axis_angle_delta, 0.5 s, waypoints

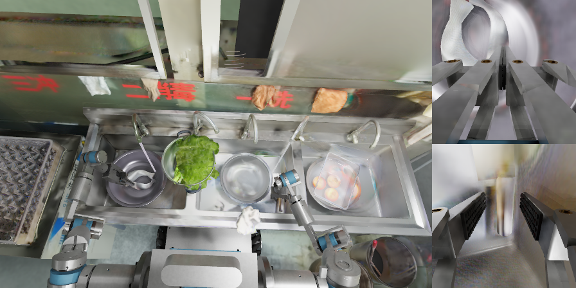R 393 -412 -177, -1 -28 -96, -8 -96 28, 44. L 447 459 -143, -6 -33 -94, -100 -1 7, 0. Camera 70 -18 1277, 42 0 -91, 3 -100 2

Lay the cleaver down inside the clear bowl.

right position: -0.1 0.1 -2.2; rotation: 0.39 0.42 0.82 0.1; gripper: 4.6
